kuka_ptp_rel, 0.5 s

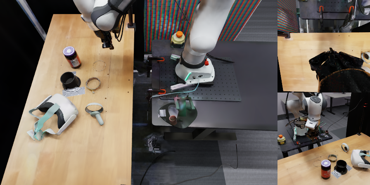R joints -11 -3 9 -139 -3 125 -3, 425 -24 176, -20 -4 -98, -4 100 -4, 0. Camera 237 600 904, 3 -45 -89, -100 -6 -1

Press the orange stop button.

PTP_REL {A1 -2.15, A2 -8.38, A3 -3.15, A4 -8.80, A5 1.53, A6 0.85, A7 1.75}
GRIP(0.0)
